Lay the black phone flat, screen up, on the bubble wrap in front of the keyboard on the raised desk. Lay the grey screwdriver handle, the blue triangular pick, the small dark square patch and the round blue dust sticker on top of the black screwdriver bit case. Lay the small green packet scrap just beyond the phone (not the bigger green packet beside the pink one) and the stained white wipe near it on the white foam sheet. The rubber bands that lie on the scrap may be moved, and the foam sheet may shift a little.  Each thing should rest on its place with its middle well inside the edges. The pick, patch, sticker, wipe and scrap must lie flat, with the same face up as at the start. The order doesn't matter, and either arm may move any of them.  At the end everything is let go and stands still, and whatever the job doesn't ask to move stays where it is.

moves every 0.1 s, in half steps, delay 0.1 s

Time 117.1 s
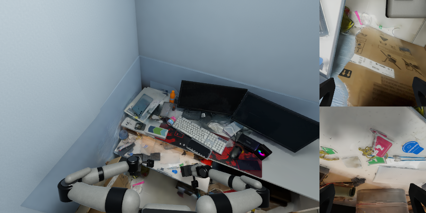C550 R561795350489591539404500473084e610688288 L472768340499600501496501400089e414682290

R509548545501484499500
R512540556
R513536558
R509528537
R504524530
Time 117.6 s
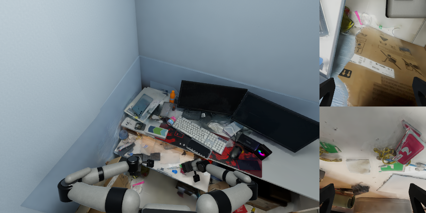C550 R565805362487591540406501467084e606696295 L472768340499600501496501400089e414682290

R507522530
R509518531
R503514523
R503514517
R501510510
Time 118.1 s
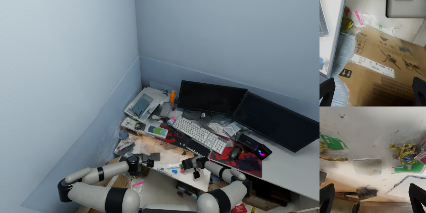C550 R566808368487591539406501466084e603701299 L472768340499600501496501400089e414682290

R503508508
R503508508
R504508513
R503508511
R503508511
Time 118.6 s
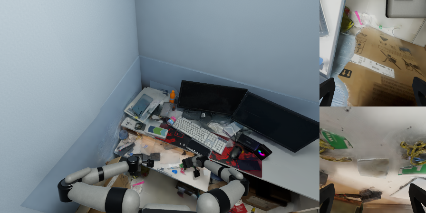C550 R567810371487591539406501466084e602702300 L472768340499600501496501400089e414682290

R503506508
R501504504
hold
hold
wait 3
R499502501500498500467
